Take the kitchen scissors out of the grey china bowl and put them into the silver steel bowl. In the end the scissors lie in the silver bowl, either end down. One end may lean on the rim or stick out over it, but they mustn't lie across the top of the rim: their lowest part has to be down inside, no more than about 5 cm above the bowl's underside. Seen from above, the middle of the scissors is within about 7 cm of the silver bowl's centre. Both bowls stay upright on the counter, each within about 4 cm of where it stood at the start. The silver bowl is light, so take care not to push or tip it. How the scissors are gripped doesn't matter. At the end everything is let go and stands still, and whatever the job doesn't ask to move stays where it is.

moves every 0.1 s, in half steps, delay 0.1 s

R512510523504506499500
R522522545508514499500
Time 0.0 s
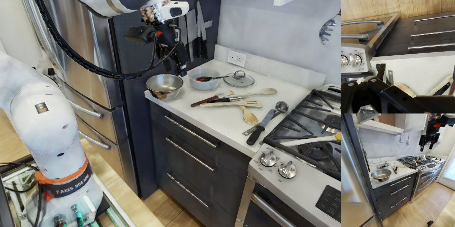C536 R501587419527596494448520583087e402493342

R540536580513524498500
R556548608516532499500
R569558635518538499500
R580566651522542500500
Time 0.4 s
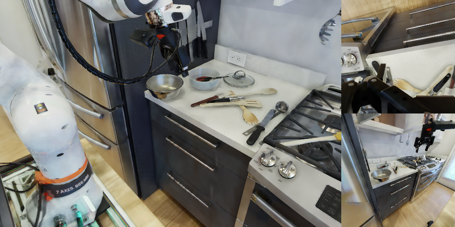C536 R506592430529596498459514590087e410491350

R587570660522546500500
R590572665522546500500
R589570669524546500500
R589568671527546499500
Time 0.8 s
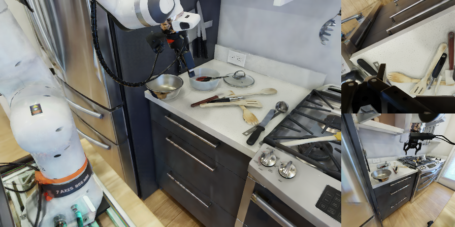C536 R516601452530595502480504598087e430491365

R587568672527548499500
R584566674527548499500
R580566677527548499463
R577566681527546499463
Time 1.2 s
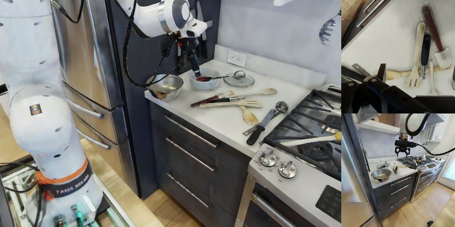C536 R526610474532594507503491600085e450498378

R575566680527546499466
R576566676525546496475
R576566676525548496485
R574566674523548496495
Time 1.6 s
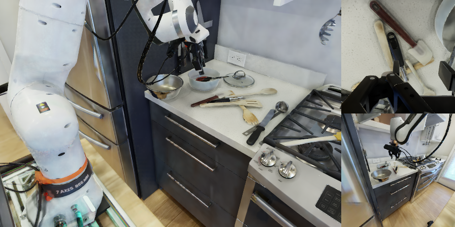C536 R535619499534593513525477594050e463512393

R570564663521546496500
R568562653519542493500
R560558627513532494500
R554554605507524493500
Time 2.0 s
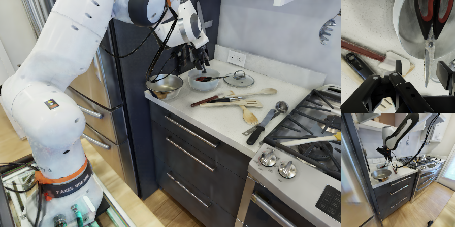C536 R541629520537591516542468585050e469529407

R545544575503516494500
R539534552501510496500
R529518532501508496500
R521506516501506496500
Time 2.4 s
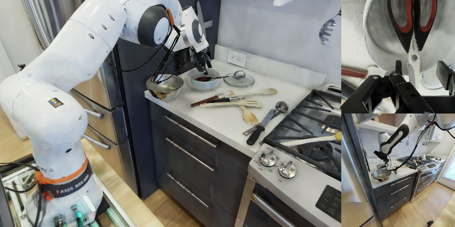C536 R546635528539591516546466582050e470542414

R515498509
R509496504
R506496503
R504498501
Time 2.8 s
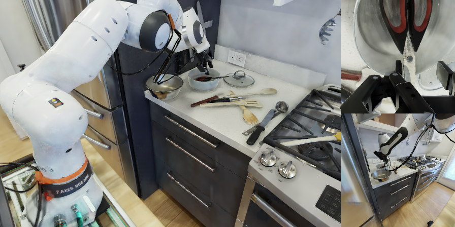C536 R547635529540590516546465581050e471545415

hold
hold
hold
hold
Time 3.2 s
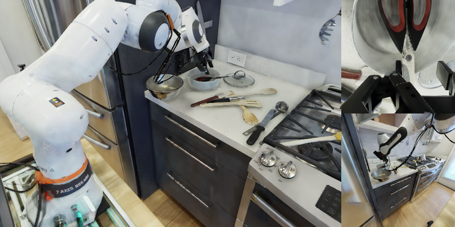C536 R547635530541590515547465581050e470545416

hold
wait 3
R502514498498498502500
R505530495496496501500
R511544498494494499500
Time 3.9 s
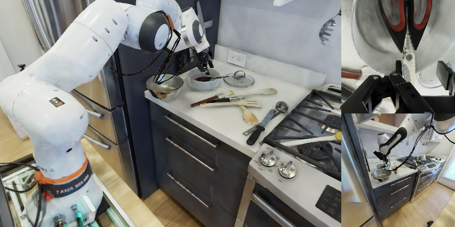C536 R547636529541590514547466581050e470547417

R514554499492492499500
R518554503494490499500
R519548508494490497500
R519536509496492497500
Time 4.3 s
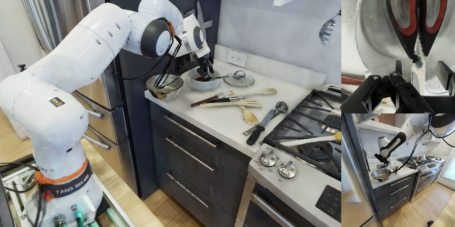C536 R549644528540591512547468582050e471552418

R519528509498492498500
R515518509498494498500
R513510508498494498500
R509504508498494498500
